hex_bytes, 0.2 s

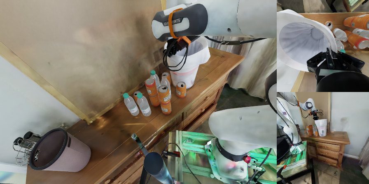R 93 425 610, -9 98 19, -83 4 -56, 12. Camera 725, -20 73 65, 96 27 0

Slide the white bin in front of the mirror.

7F67FE7F58007F77FC6D7
